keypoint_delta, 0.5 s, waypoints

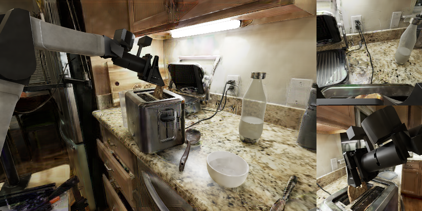R -1 108 631, 86 38 35, 39 -1 -92, 52. Camera 341, -1 30 95, 100 3 0

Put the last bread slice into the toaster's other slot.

R513510498471557484468557492
